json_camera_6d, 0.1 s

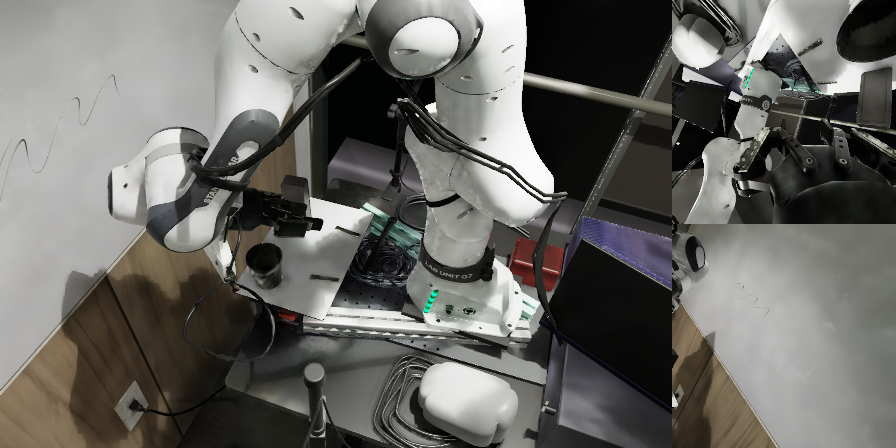R -47 -13 993, 82 9 56, -47 -43 77, 63. Camera 947, 0 -67 -74
{"arm": {"position": [-0.047, -0.013, 0.993], "rotation": [-0.315, 0.897, 0.310, -0.474, -0.432, 0.767], "gripper": 0.063}}

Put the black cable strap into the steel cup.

{"arm": {"position": [-0.013, -0.024, 1.007], "rotation": [-0.446, 0.894, 0.041, -0.559, -0.314, 0.767], "gripper": 0.055}}
